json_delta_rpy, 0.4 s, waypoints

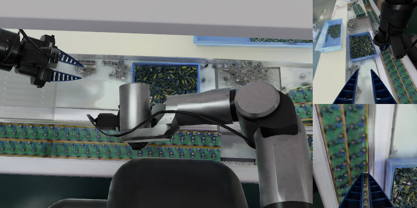R 260 38 32, 0 0 -100, 100 0 0, 9. L 377 200 198, -7 -83 -55, -99 14 -8, 25. Camera 128 -6 1125, 19 1 -98, 4 -100 0

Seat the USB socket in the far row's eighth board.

{"right": {"position": {"x": -1.4, "y": 0.8, "z": -9.3}, "rotation": {"roll": 0.1, "pitch": 0.2, "yaw": 0.0}, "grip": 0.00}, "left": {"position": {"x": -0.2, "y": -0.1, "z": -0.1}, "grip": 0.26}}
